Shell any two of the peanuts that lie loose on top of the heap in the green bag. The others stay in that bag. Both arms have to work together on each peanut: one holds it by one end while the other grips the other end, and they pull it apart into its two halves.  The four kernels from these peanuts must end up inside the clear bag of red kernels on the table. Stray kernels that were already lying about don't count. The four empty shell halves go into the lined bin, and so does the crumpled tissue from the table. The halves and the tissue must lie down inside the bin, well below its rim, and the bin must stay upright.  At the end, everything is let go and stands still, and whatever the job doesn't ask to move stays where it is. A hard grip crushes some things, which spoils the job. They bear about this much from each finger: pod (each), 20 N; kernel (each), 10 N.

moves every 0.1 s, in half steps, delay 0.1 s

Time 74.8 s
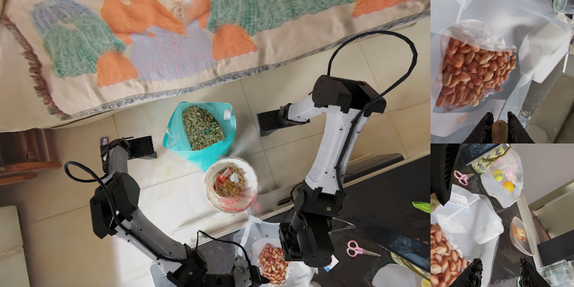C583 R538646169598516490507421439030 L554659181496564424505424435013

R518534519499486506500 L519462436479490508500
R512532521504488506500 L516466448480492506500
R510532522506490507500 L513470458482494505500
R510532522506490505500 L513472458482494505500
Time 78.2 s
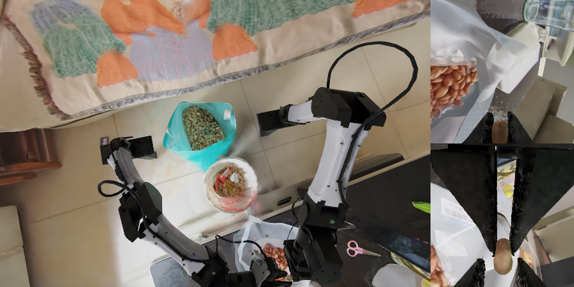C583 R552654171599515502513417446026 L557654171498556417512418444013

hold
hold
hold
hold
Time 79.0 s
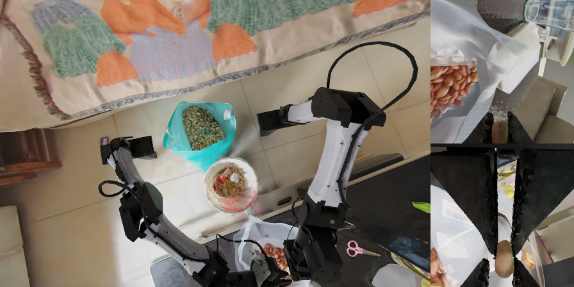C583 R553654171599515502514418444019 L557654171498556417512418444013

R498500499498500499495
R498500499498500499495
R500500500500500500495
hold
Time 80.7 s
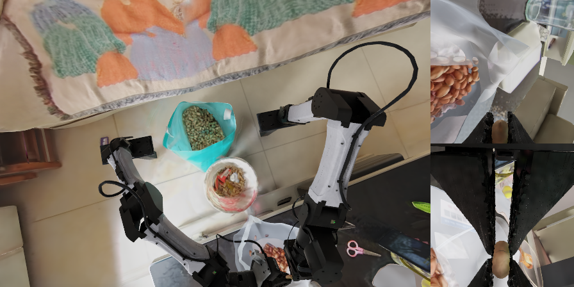C583 R553654171599514502513417445013 L557655171497557418512418443013

R481506502540518508500 L521518499494516480500
R479508501566530511500 L523528498490524469500
R478500496580542513500 L526526492485530462500
R476490489588550515500 L529522489481534456500
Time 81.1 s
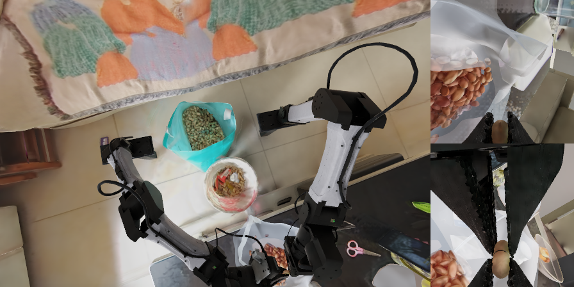C583 R552659173599517500512429430013 L557659173492558419501419441013

R475482488591552514500 L533522487478534452500
R471486486587556516500 L528526487479536446500
R467490491581558520500 L518532489481540442500
R470498499570560526500 L492532489484548435500
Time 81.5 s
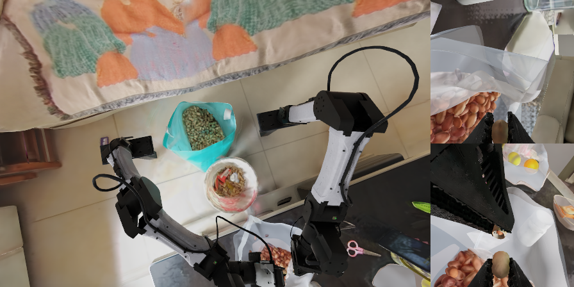C583 R551662172595527487498464407013 L562663171491554416477417449013

R471504506559560530500 L478530490484554431500
R469502505551560533500 L477526487483554428500
R466492502546560535500 L475528488484556426500
R462486496541560535500 L472530489485556424500
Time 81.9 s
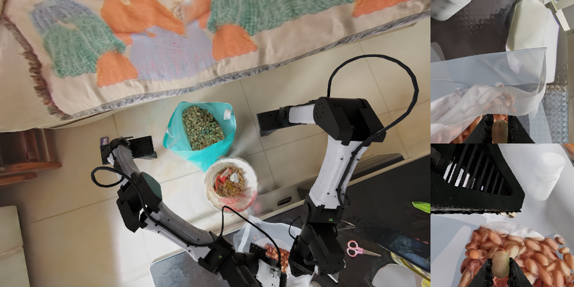C583 R550670174585548477477493403013 L561666169488553416443427463013

R458502496540560536500 L469528490485556424500
R459530498539552536500 L471520491486548436500
R457566502538544537500 L473510492485542447500
R458576505529532533500 L475500493487530465500
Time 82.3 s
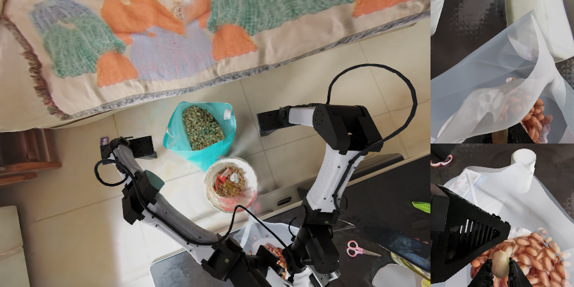C583 R549662173574559467456504410013 L560672167486555417416449480013

R461558504519522526500 L476492495488522479500
R470530504509514518500 L476490495490516489500
R478510499504510511500 L478490496492512494500
R485504500500506509500 L478492496494510495500
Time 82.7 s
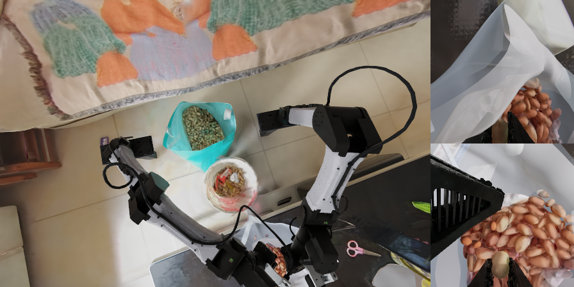C583 R546670174565569467448509415013 L560672167485554417410457488013

R486502498498506508500 L479492497493510497500
R490500498499504506500 L481494498495508497500
R494500499 L487496499496506498500
L496502500
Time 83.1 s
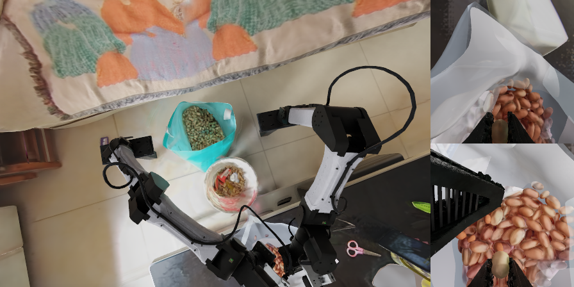C583 R544671173562571466446507416013 L558671166483552416409458492013

L499504502
R499506502 L501504503
R500504500 L501504503
L501506503
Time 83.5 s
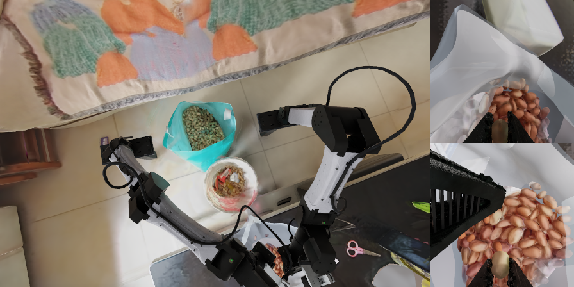C583 R544670173561571466445507417013 L557671166482552416409459494013

L501506503
L501506503
L501504503
L501506503
L501504503
R495496502 L503498512504498500500
R489488506 L503492521506500496500
R471470511500502500500 L506474549512502493500
R455446516 L507456576518504486500
R432400523494502493500 L496436613524512478500
R420348525488504483500 L483428636527520471500
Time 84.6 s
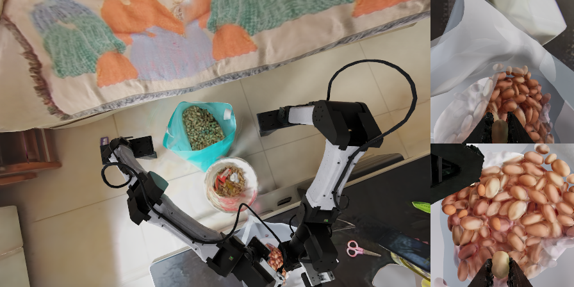C583 R540677176556577469445507417013 L557669171482556419408462493013

R409334530481502475500 L460458658537532462500
R404344526474500470500 L443494670548542454500
R395390526473496468500 L430524675556552447500
R399422528470492466500 L425530675557558443500
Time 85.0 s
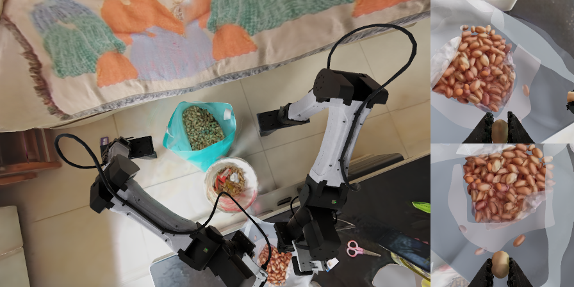C583 R525663184558574466444507418013 L547660191477569431403475508013

R405442533467486462500 L430540668552560445500
R415440535462482458500 L439550664547556447500
R434430529460482457500 L456582647543548451500
R450422523460482459500 L464606629537542458500
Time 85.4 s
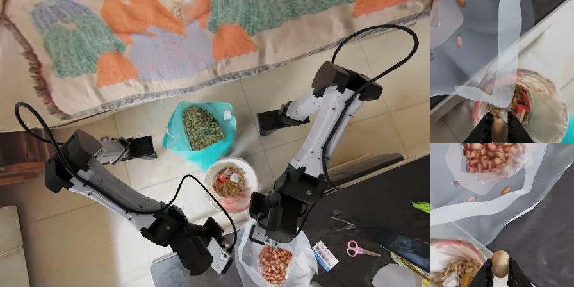C583 R506666192564567463446506416013 L529668214475587458408491538013

R472420513464484463500 L483652602533530462500
R481428509470486470500 L494686583529522467500
R492436503476488476500 L501696551518514475500
R496442500480492482500 L495688520504508486500
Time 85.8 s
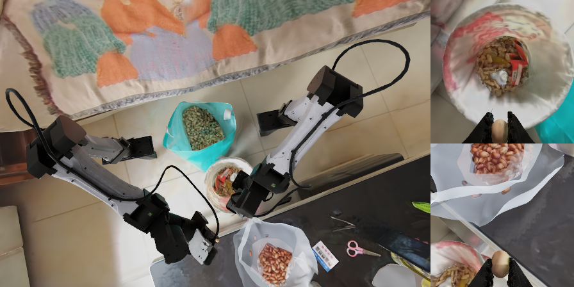C583 R500663195573556461450504413013 L523693232484597481416496554013

R497446501483492483500 L493680488494504495500
R495448502484494486500 L489676471487502499500
R495450502486494487500 L485670457484500501500
R492452503486496487500 L481666451481500502500
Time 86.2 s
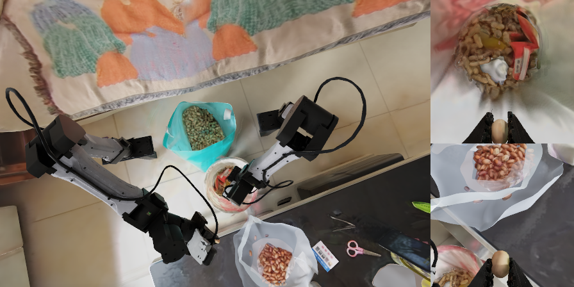C583 R500662195575553460452503413013 L523726236488599489418496557013

R495456502487496490500 L482650450481498502500
R497472501492496494500 L480638449484498501500
R501490498 L476602442483498503500
L479580446483498503500
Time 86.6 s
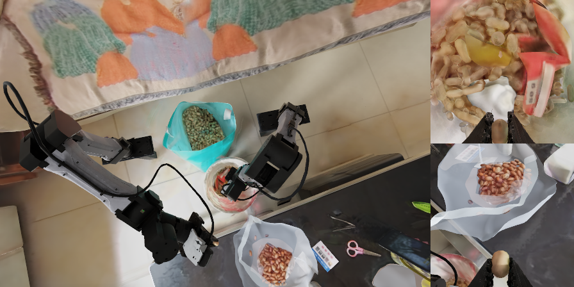C583 R500655195578547459453500412013 L521754235488599488418496557013

R500504500 L489548462487500500500
R500504500 L498532475490500498500
R500504500 L506514483494498495500
R500504500 L509506486496498494500
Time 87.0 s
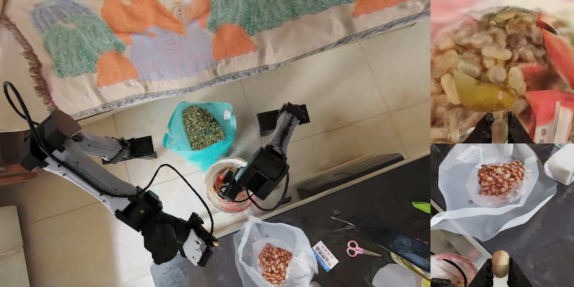C583 R500655195578547459454500411013 L518763230484597483418496557013

R500504500 L511502492497498492516
L511502494499498493516
L515504496500498491510
L514504498500498491500
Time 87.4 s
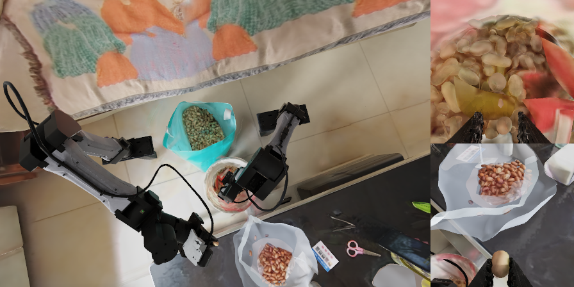C583 R500655195578547459454500411013 L518763229483597482418497557028

L514504498500498491500
L514504502502498492500
L512504508503500493500
L509504509
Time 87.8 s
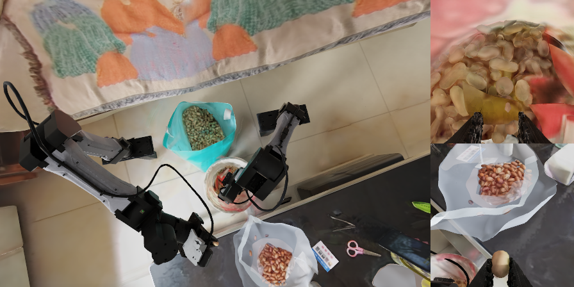C583 R500655195578547459454500411013 L518763227485597479418500557028

L506504507
L504502506
L502502505
hold
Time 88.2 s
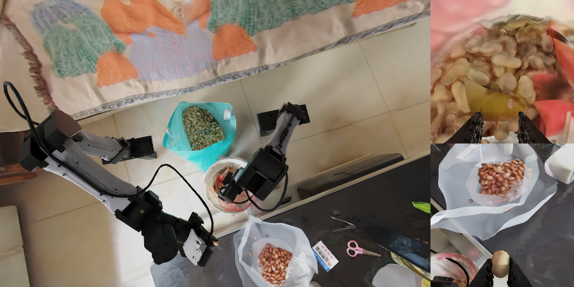C583 R500656195578547459454500411013 L519763228487597481418500557028

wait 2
L499488502
L501478503
L504448506
L505418509
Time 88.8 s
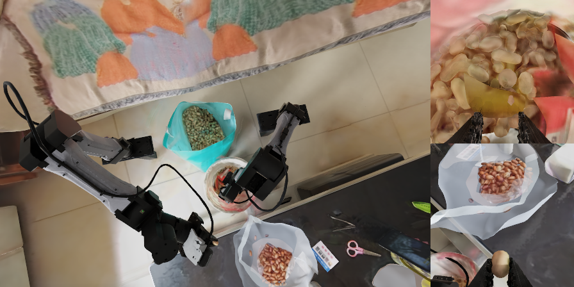C583 R500656195578547459454500411013 L520763229488598482418501557028

L504370506
L498340499495500506500
L502318505496500505500
L510310516
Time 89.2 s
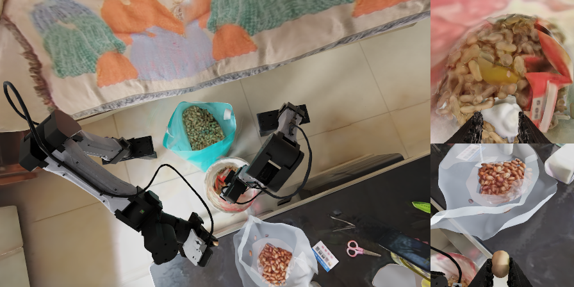C583 R500656195578547459454500411013 L520745230487597480418501557028

R504508506503500504500 L518310528
R505512513505500509500 L525314536508498497500
R512528532510498522500 L535328543509494495507
R517542550515498534500 L541332539507492499507
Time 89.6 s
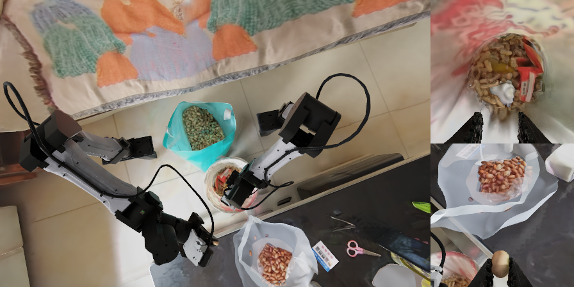C583 R500656195577549460454500411013 L521715230485596477418501557030

R523566579524494553500 L558342545502486501516
R520590595530494569500 L574350550499480502513
R512610607535496580500 L595366556496470505524
R502626614538498588500 L609376555490466507518
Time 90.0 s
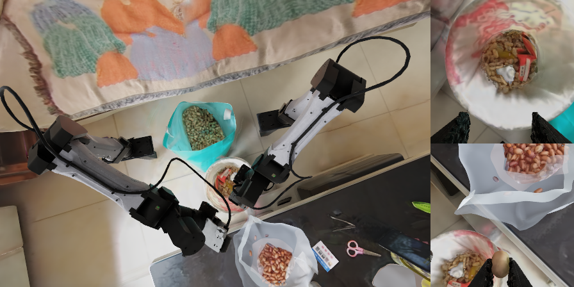C583 R508662206567568470460500408013 L528690235485595474416501554051

R487646604535500585500 L613390555488464507525
R477654593532502579500 L612408559489464508517
R465670570525506565500 L595434556493468506518
R468674554518506550500 L580450551496474505510
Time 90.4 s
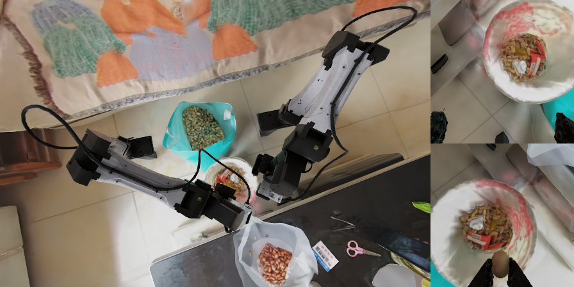C583 R513682222539591487465501406013 L544671241486592463408502540082

R472682531509506533500 L553466538497482505509
R476692518504506520500 L536474526497488505500
R486702507499504511500 L517480515497494505500
R502698501 L506482507495498506500
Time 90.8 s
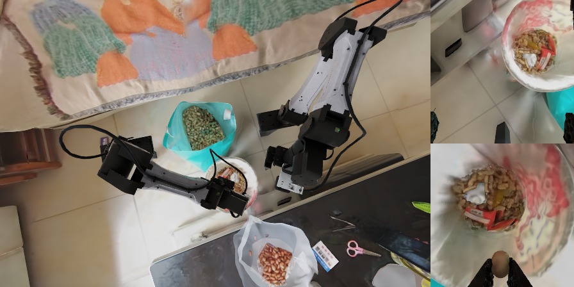C583 R510710227522597493464502407013 L553667247490592463405502530093

R518686495495502497500 L499480502493498506500
R523678493494502495500 L496478498490498507500
R522660495494502495500 L497478496490498507500
R528642493494502495500 L495478496489498508500
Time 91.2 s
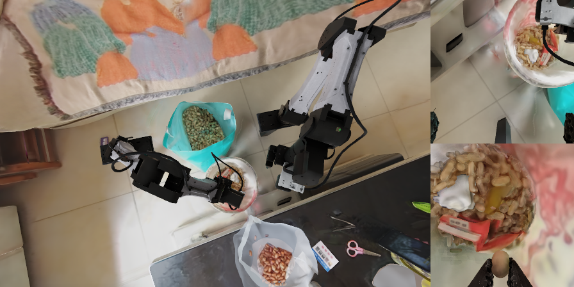C583 R510742226519598494463502407013 L554667248491593464405502530093

R530604492493502492500 L495480496492500507500
R527580495493502492500 L495486496495500506500
R512552499495502497500 L495492496
R503538504 L495498497
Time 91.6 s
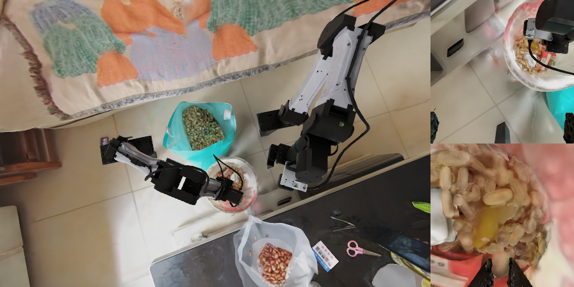C583 R514759225522597493463501407013 L554665248489591461404501529093

R495524506 L496498498
R489518508 L497498496
R486516511497502505516
R483516512499502506516 L499498497
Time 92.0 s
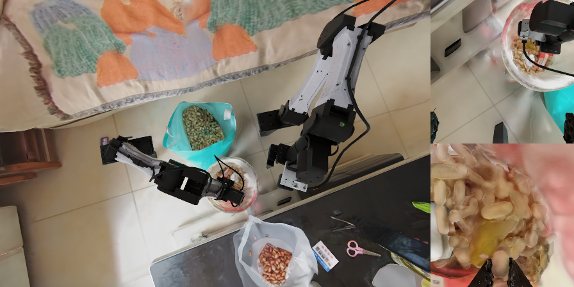C583 R516761224524597492463501407016 L554665248488591461404500529093

R483516512499502506510
R482518511499502506500
R482516511499502506500
R483512508
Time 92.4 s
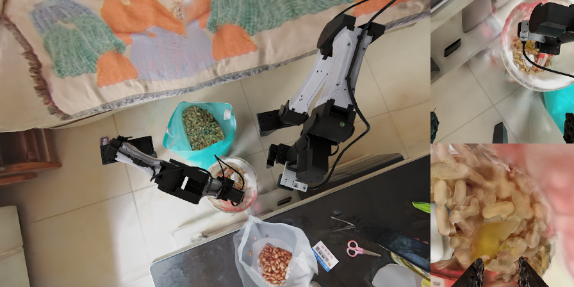C583 R516762225523597491463501407028 L554665248488591461404500529093

R484508506
R488506503
R488506503
R495502502
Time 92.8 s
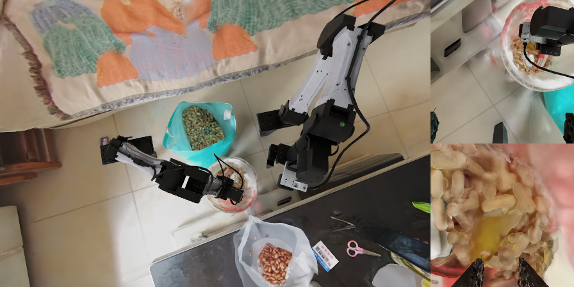C583 R514763225522597491462500407028 L554665248488591461404500529093

R495502502
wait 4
R497488501
R497476501
R495442502
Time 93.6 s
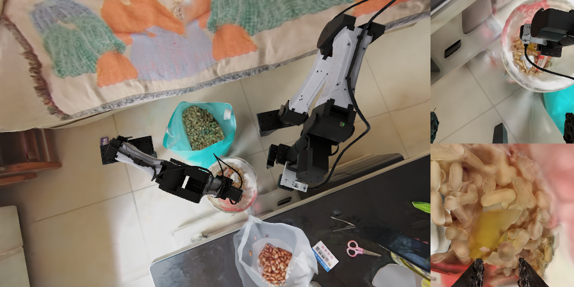C583 R513763226521597491462500407028 L554665248488591461404500529093

R500406500
R505348498499498493500
R517304492496498489500
R516276494496498489500
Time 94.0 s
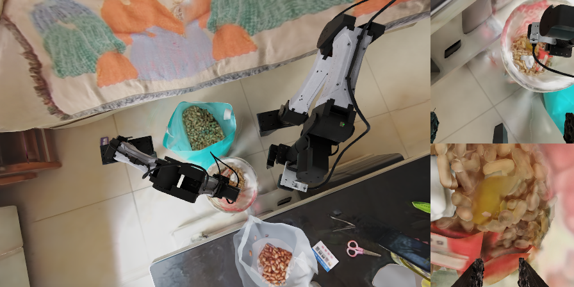C583 R509755227518598492462500407028 L554665248488591461404500529093

R503270499498498495500
R487278505
R473284510502498505500
R472290498500500500505
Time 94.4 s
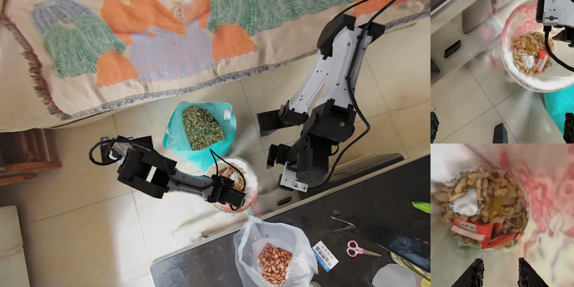C583 R512722227524596490462500407028 L554665248488591461404500529093

R478288485495500491505
R473296463489502477515
R470306442483502466513
R461322413474504448525
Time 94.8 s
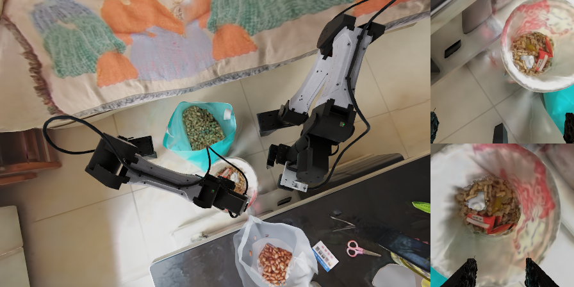C583 R510694225530595487461500408041 L554665248488591461404500529093

R459338399467504434519
R465356395462502425527
R487354390458500414518
R506356401457496416520
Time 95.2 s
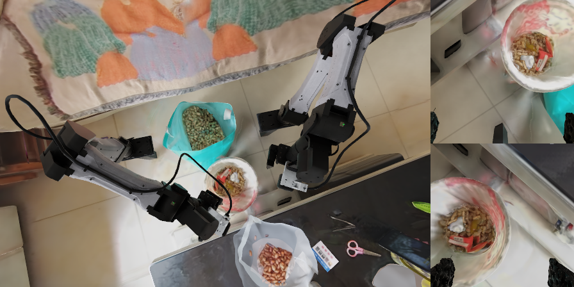C583 R499677210549583472452499412075 L554665248488591461404500529093

R516356415457492422511
R522366439462488436510
R522376457465488446505
R519394478472488461500
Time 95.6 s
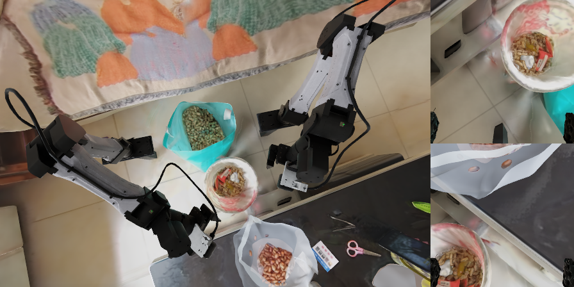C583 R497668197568563461449502414092 L554665248488591461404500529093

R516408490477488469500
R512418497480490477500
R508426497481492480500
R505428498482492481500
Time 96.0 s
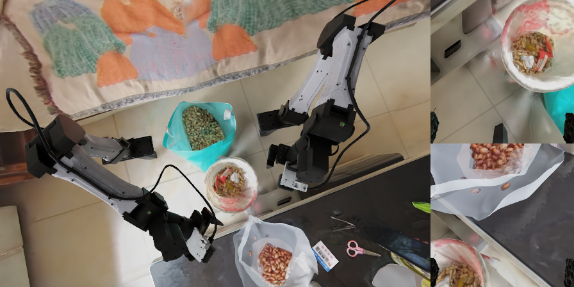C583 R499665195573556460450503413093 L554665248488591461404500529093

R504430497482492483500
R504438497485494484500
R504460497489496490500
R503484499495498496500
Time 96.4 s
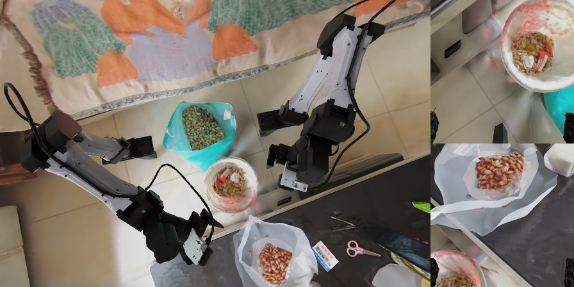C583 R499657195577548459453501412093 L554665248488591461404500529093

hold
hold
hold
R499504497
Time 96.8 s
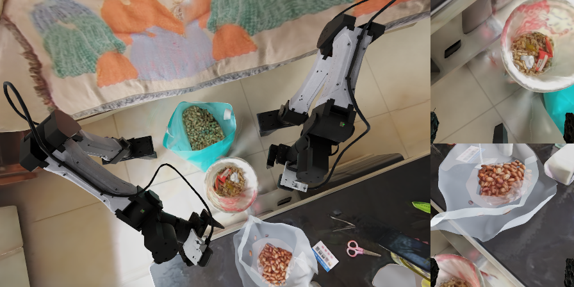C583 R500655195578546459454500411093 L554665248488591461404500529093

hold
hold
hold
hold
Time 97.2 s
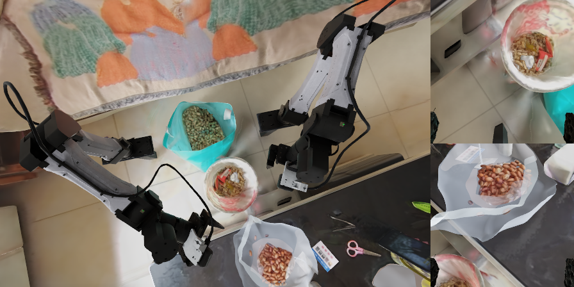C583 R500655195578546459453500411093 L554665248488591461404500529093

hold
hold
hold
hold
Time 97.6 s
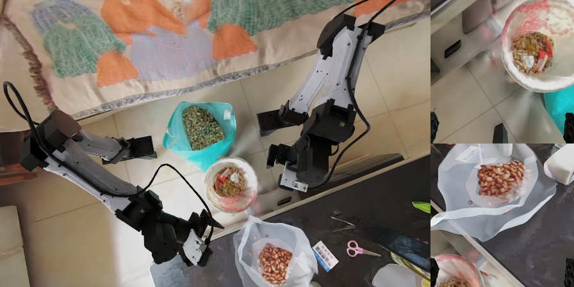C583 R500655195578546459453500411093 L554665248488591461404500529093

hold
hold
hold
hold
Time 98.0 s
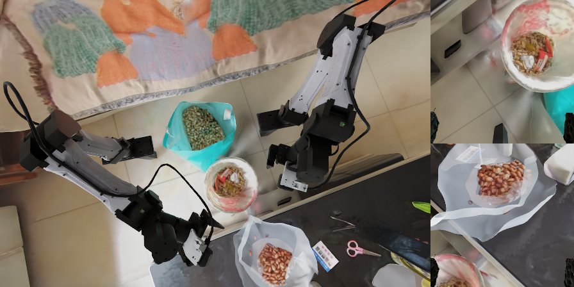C583 R500655195578546459453500411093 L554665248488591461404500529093

done
